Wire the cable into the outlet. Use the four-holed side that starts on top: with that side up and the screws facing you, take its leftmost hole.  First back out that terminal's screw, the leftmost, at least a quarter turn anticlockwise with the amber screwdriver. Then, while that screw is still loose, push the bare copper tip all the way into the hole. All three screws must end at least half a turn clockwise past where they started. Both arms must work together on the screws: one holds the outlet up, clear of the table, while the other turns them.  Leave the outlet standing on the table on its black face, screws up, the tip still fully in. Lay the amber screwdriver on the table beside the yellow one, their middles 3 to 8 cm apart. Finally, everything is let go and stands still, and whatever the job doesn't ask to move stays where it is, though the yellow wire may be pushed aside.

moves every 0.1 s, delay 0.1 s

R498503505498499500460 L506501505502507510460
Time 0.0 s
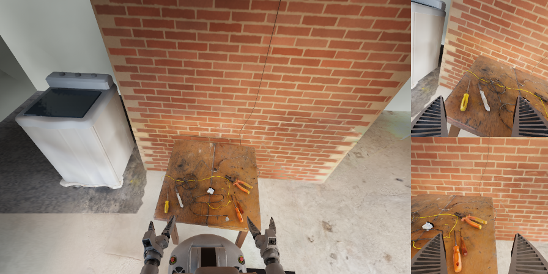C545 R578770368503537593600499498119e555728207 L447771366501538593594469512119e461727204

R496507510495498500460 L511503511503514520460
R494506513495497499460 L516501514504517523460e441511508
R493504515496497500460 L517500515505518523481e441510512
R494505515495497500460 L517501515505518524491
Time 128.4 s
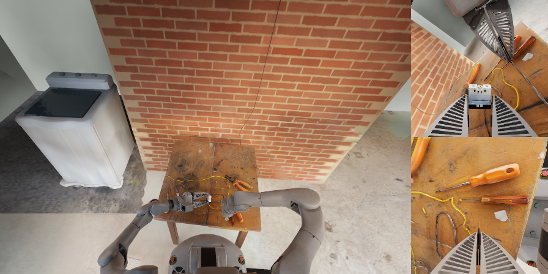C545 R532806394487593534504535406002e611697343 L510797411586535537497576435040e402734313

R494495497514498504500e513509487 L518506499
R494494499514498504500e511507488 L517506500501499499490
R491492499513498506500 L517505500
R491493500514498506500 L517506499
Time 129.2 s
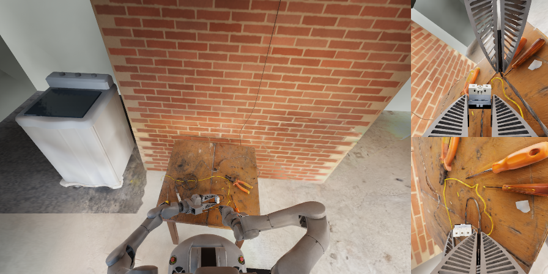C545 R527799396474569567501570429002e620707333 L523801411586533539499577436040e408740314

R492495500509498504500 L510505499
R494497498508499504500 L510506499500500499490
R496499497504499502500 L506504500
R496499498503499502500 L506501500
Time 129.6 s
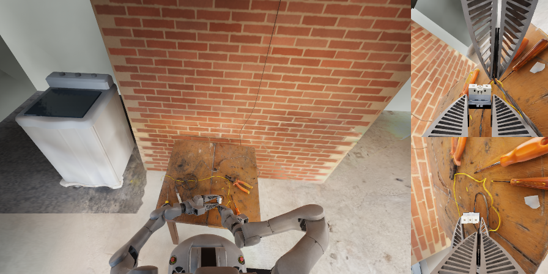C545 R525797396471560574499577437002e620710331 L527803411586533539500577436040e410743314

R496497500505499502500 L506500500
R497498499505499502500 L506501500
R496499499505499502500 L506501501
R496498500505500502500e499503500 L506501502
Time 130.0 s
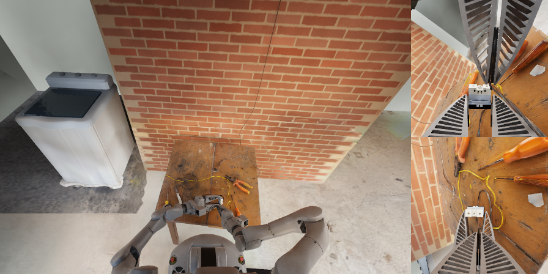C545 R524796397468555577498581442002e621712330 L529804410587532539500577436040e411744314

R496499499504499502500e499503500 L505501502
R497500498 L503500502
L501500502
L500499502
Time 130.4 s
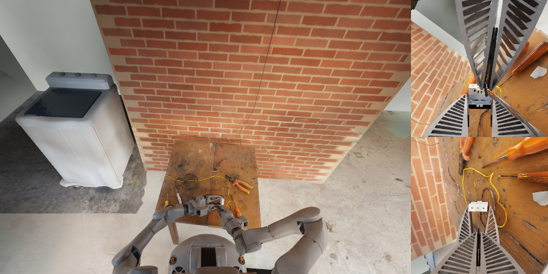C545 R524795397467551580497584446002e621713329 L531804410586532539500577436040e412744314

R498500499 L500499502
R498500499 L500499502
L500499502
hold
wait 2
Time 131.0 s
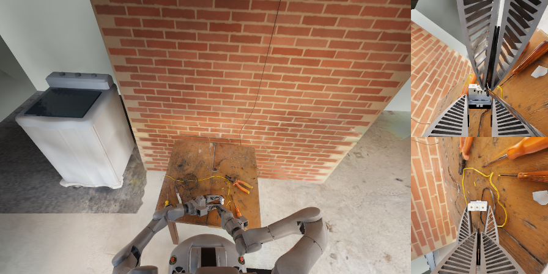C545 R523795397467550580497584446002e621713329 L531804411586532539500577436040e412744314

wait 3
L501498498504500501490
L501496496507501502490
L500496494507501502490
L499495494508501502490
L499496494508501502490
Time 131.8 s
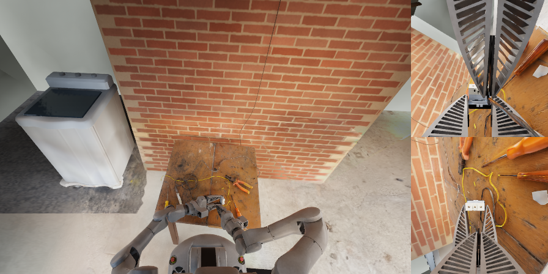C545 R523795397466550580497584446002e621713329 L532802410586530541497583445040e411744313

L499497495507502502490
L499496495507502502490
L500494493508502501490
L500494492508502501490
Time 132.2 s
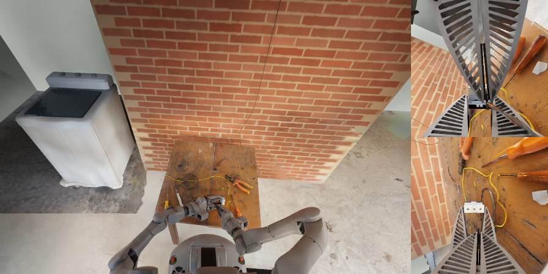C545 R523795397466550580497584446002e621713329 L531800409586528543493589455040e409744311

L500495491508502502490
L499495491506502502490
L496496491504501501490
L495499495
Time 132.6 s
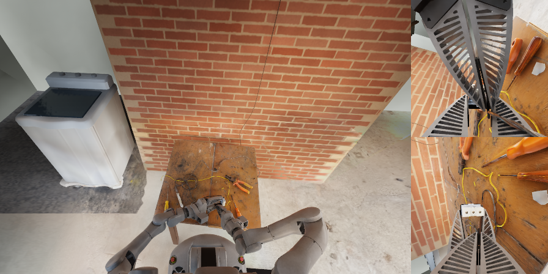C545 R523795397466550580497584446002e621713329 L532797406587526543490593465040e407743309

L497502497
L499502498
L499501499
L499501499
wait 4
L499500500
L498499500
L498499499
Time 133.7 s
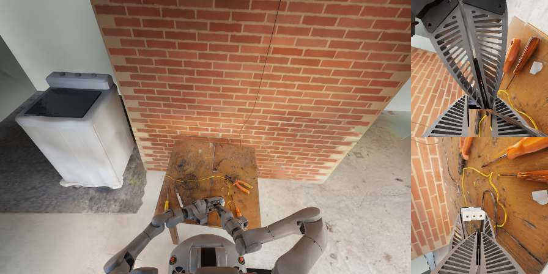C545 R523795396466550580497584446002e621713329 L530797405586525544490593466040e406743308

L499499498
hold
L499499499
hold
L499500499
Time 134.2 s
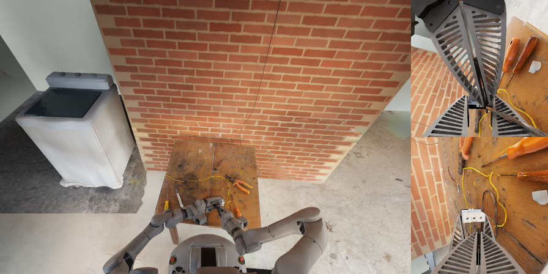C545 R523795396466550580497584446002e621713329 L530797405586526544490593466040e406742308

L499500498
hold
L499499499
L498499499
hold
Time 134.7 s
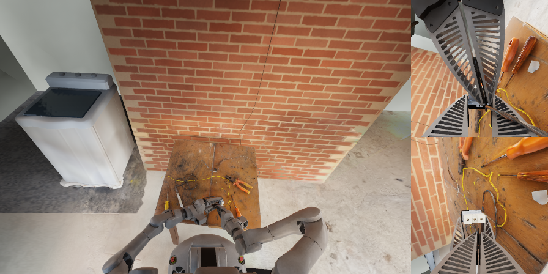C545 R523795396466550580497584446002e621713329 L529797404586526544490593466040e405742308

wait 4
L499499500
L497499499
L496499499
L497499499
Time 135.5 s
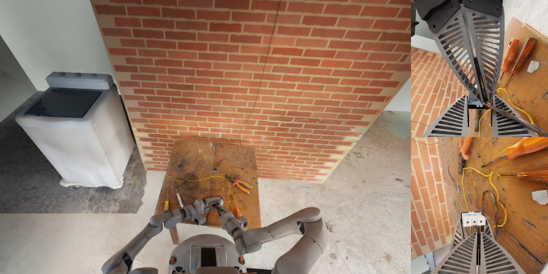C545 R523795396466550580497584446002e621713329 L528796404586525544490593466040e405742307

L497499499
L497499499
L498500500
hold
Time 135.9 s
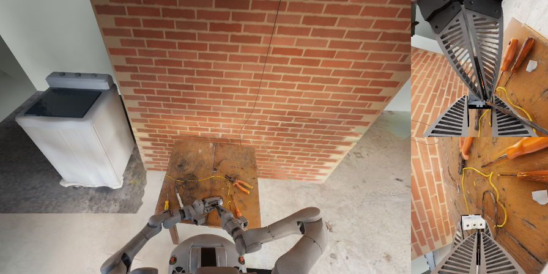C545 R523795396466550580497584446002e621713329 L527796404586525544490593466040e404741307

hold
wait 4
R500500500500500500514
R500500500500500500507
hold
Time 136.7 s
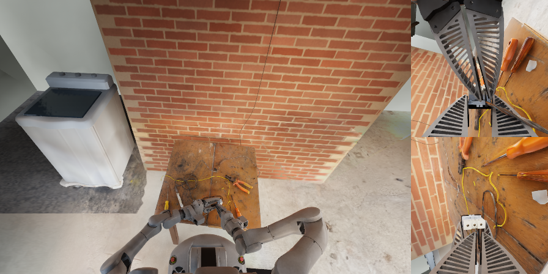C545 R523795396466550579497584446009e621713329 L527796404586525544490593465040e404741307

hold
hold
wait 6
R507491487499506506500
R513483474498511512500
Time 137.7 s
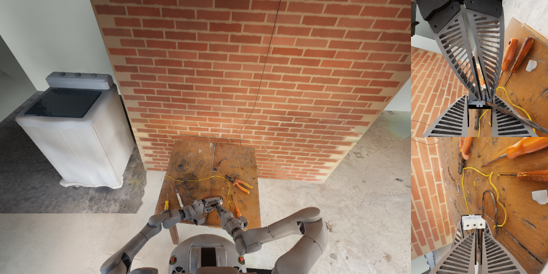C545 R524794396467550580495584446009e621713329 L527796404586525544490593465040e404741307

R510493479497507508500
R504501492498502503500
hold
hold
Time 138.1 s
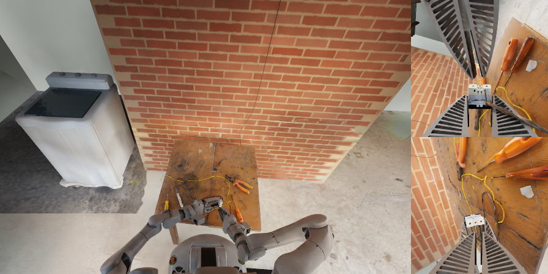C545 R527791390469548582483582445009e625716322 L527796404586525544490593465040e404741307

hold
hold
R502497497497510511525
R505494495494520521525
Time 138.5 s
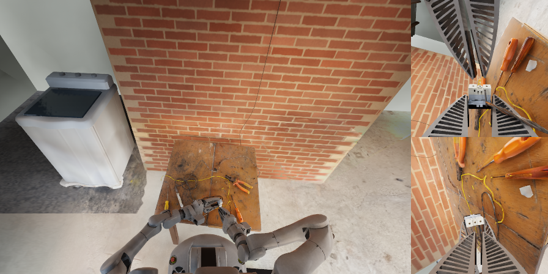C545 R527790391469548582479581445014e625717321 L527796404586525544490593465040e404741307

R508500490492523525514
R507502490493523526500e501537465
R507502491493523526500e497553446
R510515481489523526500
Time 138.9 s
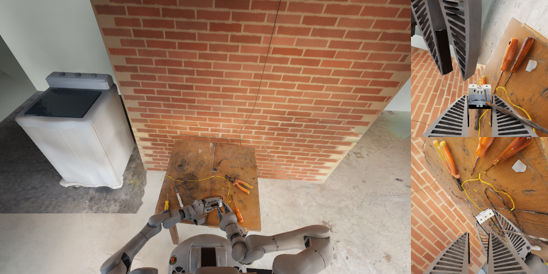C545 R528783393479542588437563455033e624728312 L527796404586525544490593465040e404741307

R511519477487525528500e477569420
R511519477486527531500e460572409
R513519476486529534500e451566406
R516522475485531536500e443556406
